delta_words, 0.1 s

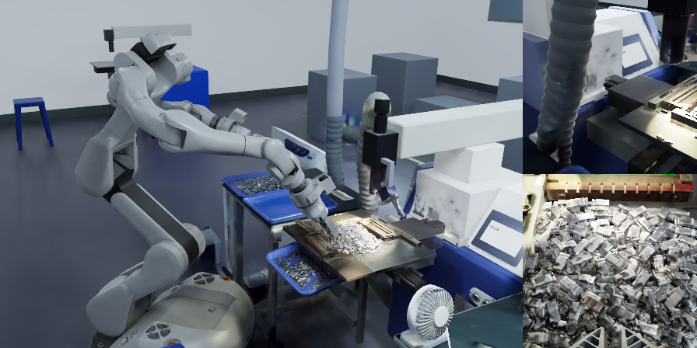R 236 778 1556, 51 81 28, 48 0 -88, 7. L 44 620 1975, 89 33 -31, -33 1 -94, 119. Camera 811, 0 34 94, 100 0 0

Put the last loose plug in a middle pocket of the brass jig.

R right 1 down 2 close 1
